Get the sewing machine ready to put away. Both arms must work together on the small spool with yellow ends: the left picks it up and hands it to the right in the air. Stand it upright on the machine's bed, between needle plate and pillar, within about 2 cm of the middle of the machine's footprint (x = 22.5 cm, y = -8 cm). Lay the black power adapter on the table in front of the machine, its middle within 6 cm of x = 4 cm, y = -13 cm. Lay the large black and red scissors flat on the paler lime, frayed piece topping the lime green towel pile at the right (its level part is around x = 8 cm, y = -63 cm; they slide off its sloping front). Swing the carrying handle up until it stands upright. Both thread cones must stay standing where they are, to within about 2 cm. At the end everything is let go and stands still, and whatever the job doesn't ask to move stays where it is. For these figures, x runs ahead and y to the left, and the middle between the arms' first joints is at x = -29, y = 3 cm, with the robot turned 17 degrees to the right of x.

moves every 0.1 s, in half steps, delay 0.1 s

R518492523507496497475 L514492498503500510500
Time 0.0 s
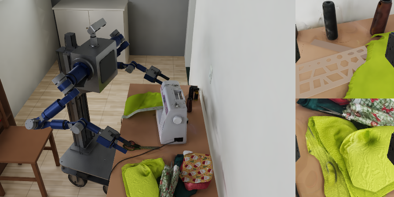C534 R473794551587539469481469407086e335774583 L541791736587537468465500406086e412778787

R533492546514492498476 L527484500506500519500
R538488554515488496491 L534480500508500520500
R521496530508494499500 L521486498505500511500
R521498530508494499500e521514508 L521486498503500510500
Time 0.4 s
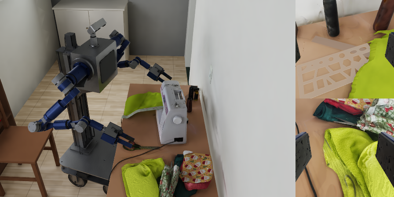C534 R480790560590538478486476404062e340777581 L547787736582548470465502406086e430783789

R533492546514490498500 L528484498504500518500
R539488552515490496500 L534478497508500520500e645506503
R522496531510494497500 L521482498505500511500
R520498534510494500500 L522482496503500512500
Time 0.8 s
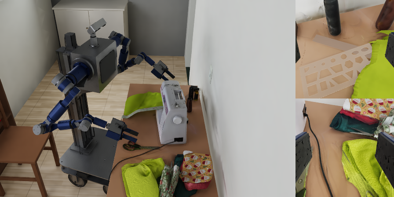C534 R486787569592536487492485402062e346780582 L553784735576559473465502406086e452784789

R529494553513490499500 L530486497505500521500
R534490556512488497500 L540476496506500519500
R527492559512484497500 L541480495506498519500
R522494565511482498500 L542480493506498519500
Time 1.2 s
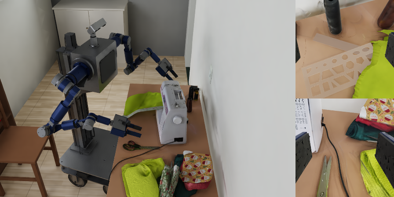C534 R493785582594535500503493400062e352782581 L560782734564573477465501406086e477778785

R518496560508486499500e522508501 L539482494506498519500
R513498564508484499500e516506499 L543484494505496521500
R508500567508482499500 L547488492505496521500
R506500563506482499500 L544488490504496518500
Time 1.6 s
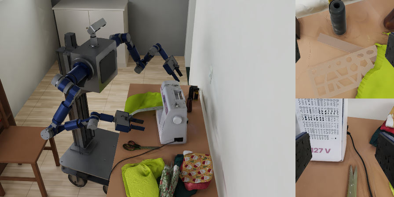C534 R496783595594533512514498401062e356783579 L569780734554583483468501405086e494770780

R502502563504480501500 L547492489503494517500
R498504568503480500500 L554498490503492520500
R495504568503480500500 L554498490503492520500
R492506570503478500500 L557500489502490518500
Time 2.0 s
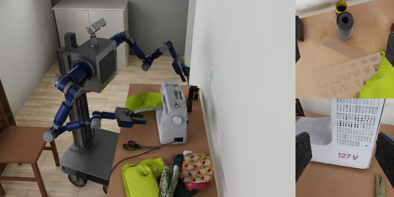C534 R495782611591530529531499405062e359783575 L582780733540591490475500403086e508757772

R492506570503478500500 L559502486503490517500
R492506566502480501500 L557502486503490517500
R495506541502488501500 L537500490500494510500
R495506531502490501500 L529500491500496507500
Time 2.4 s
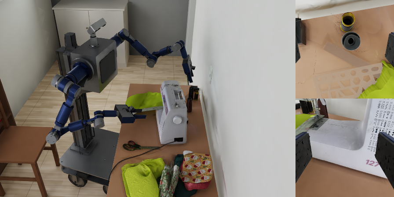C534 R494782622587529540542499409062e362783571 L592781732532595495481501402086e516746765

R494508535502488501500 L529506491500494510500
R494506533502490501500 L526504491501494508500
R496506526502492501500 L524500490501496506500
R496506522502494501500 L519502491499498504500
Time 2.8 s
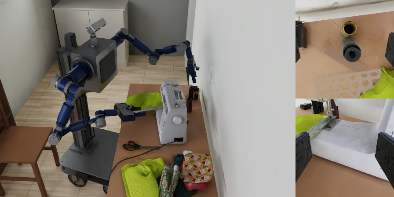C534 R494782628584529546548499412062e364783570 L597782731527596497485502401086e519740761

R497506518500494503500 L513502492498498503500
R498506513 L510502493499498504500
R497506510502496501500 L507500493
R497508510 L509500491498500503500
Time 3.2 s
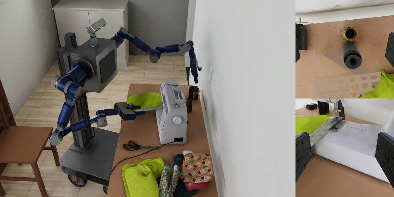C534 R493782631583528549551499414062e365784570 L600782731525597498486502401086e521735759

R497506510500498503500 L507504493
R497506510500496503500 L509502491499498502500
R497506508 L506502492
R498506503 L500500493
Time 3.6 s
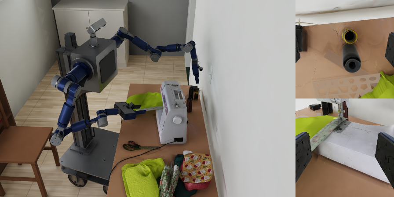C534 R493782633582528550553499415062e366784570 L602782730523597498487501401086e522732757

R499508502 L499500494
R499506502 L499502494
R497506500 L496502495
R497506500 L497502493
R500504500
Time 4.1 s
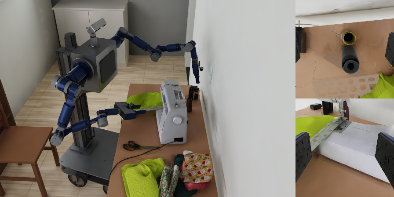C534 R493782633582529550553499415062e366784569 L602782730523597498487501401086e522731757

hold
hold
hold
hold
L501530496499500502463
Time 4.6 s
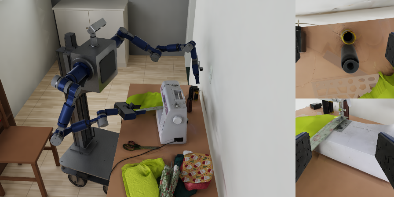C534 R493783633581529550553499415062e366784569 L602783730523597498487501401075e522733756

L501560488500500503463
L499570487502500501485
L500542490
L498544496
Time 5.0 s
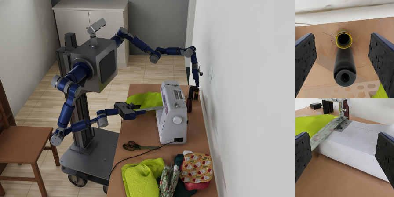C534 R493783633581529550553499415062e366784569 L602795727522597498486501401051e520736755

L500556497
L498558499
L498540499
L500532500
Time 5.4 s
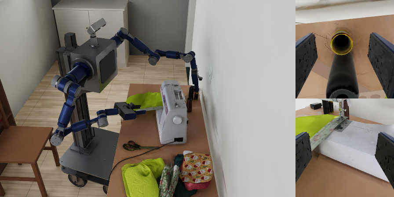C534 R493783633581529550553499415062e366784569 L602804727522597498486501401050e519740755

L500528500
L500524500
L500518500
L500514500
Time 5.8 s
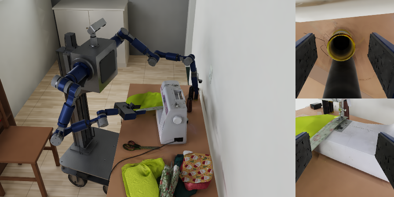C534 R493783633581529550553499415062e366784569 L602809727522597498487501401050e519741755

L500512500
L500512500
L500512500
L498510499
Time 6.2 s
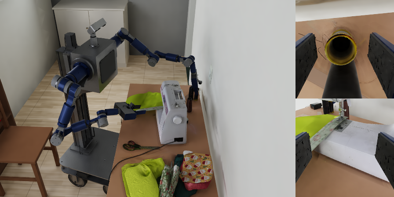C534 R493783633581529550553499415062e366784569 L602812727522597498487501401050e518742755

L498510499
L500506500
hold
hold
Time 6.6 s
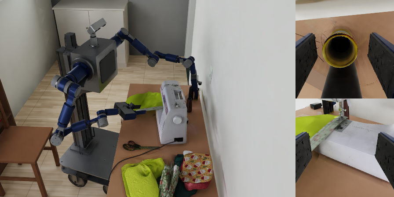C534 R493783633581529550553499415062e366784569 L602813727522597498487501401050e518742754

hold
L502500501499500502460
L503500502499500502460
L502498501500500500481
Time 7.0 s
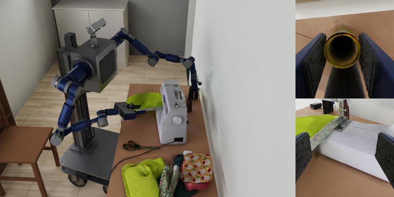C534 R493783633581529550553499415062e366784569 L602813728522598498487501401029e518742754

L500500500500500500481
L500502500500500500481
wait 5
L503454500
L504408501
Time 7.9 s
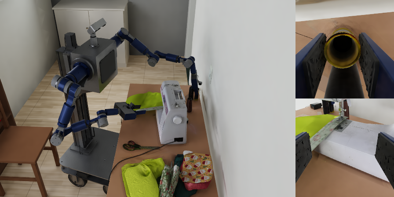C534 R493783633581529550553499415062e366784569 L602807727521598498486501401029e519738754

L504392501
L503390500
L501392498
L498394499
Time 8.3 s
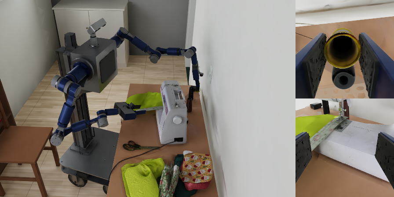C534 R493783633581529550553499415062e366784569 L602787727522598498486501401029e522732754

L480416498500504500490
L462434495500506500490
L446464493500508500490
L434486492500510500490
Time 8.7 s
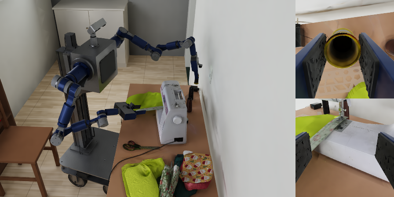C534 R493783633581529550553499415062e366784569 L595771725522597497482501402029e522731755

L437498495500510500490
L440500494500510500490
L434504492500510500490
L430506492500512500490
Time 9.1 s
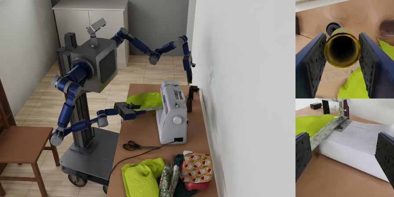C534 R493783633581529550553499415062e366784569 L580771724522597495473501404029e519741757

L457504494500508500490
L459504495500506503490
L439502493500510500490
L430504492500512500490
